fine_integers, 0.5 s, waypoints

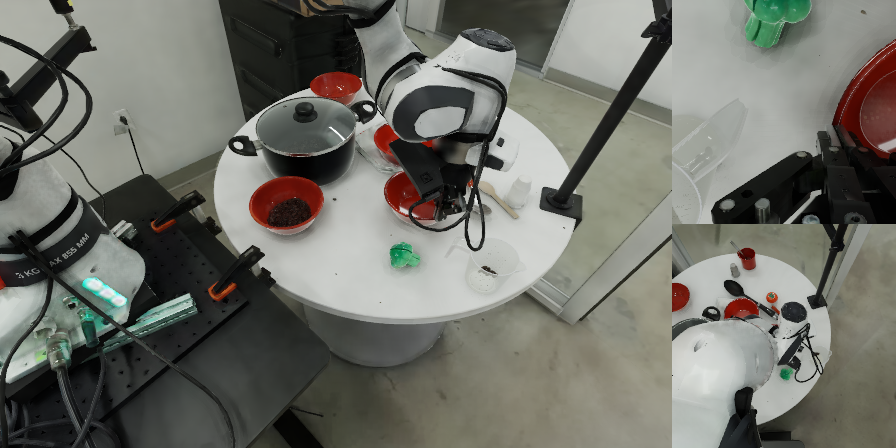R 536 -276 65, 0 0 -100, 50 86 1, 3. Camera 61 -467 594, 45 47 -75, 69 -72 -4
53606,-27563,6458,8190,30292,78,293

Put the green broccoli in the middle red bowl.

53504,-27510,6602,8218,30374,10,2472
